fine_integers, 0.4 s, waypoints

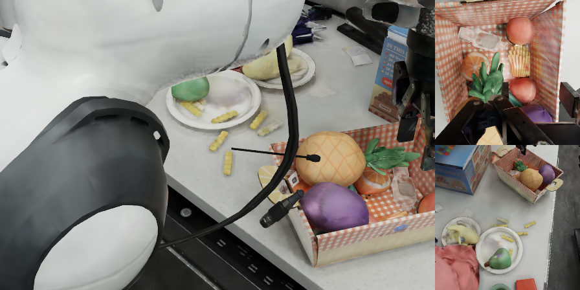R 718 -243 162, -8 -9 -99, -69 -71 12, 58. Camera 154 -315 632, 61 42 -67, 56 -83 0
71820,-24256,16171,28013,-11364,-613,5814

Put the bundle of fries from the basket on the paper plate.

72146,-23523,9909,27447,-11149,-1050,5860
